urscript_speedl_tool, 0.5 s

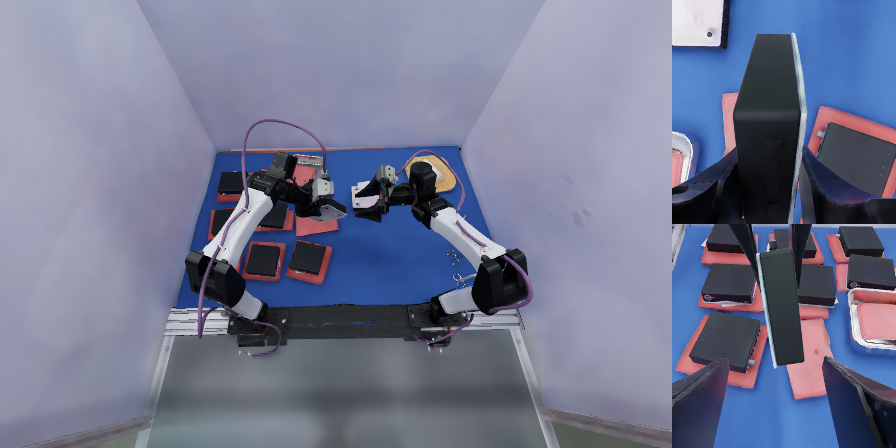R 68 689 441, -99 12 2, 2 -2 100, 65. L -56 723 448, 74 66 14, 8 12 -99, 32. Camera 955, 0 88 47, 100 0 0

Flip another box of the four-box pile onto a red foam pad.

speedl(in_tool([-0.055, 0.091, -0.066, -0.31, -0.05, 0.59]), a=5) # right
rq_move(117) # right
speedl(in_tool([-0.051, -0.053, 0.033, 0.44, -0.45, 0.24]), a=5) # left
rq_move(208) # left
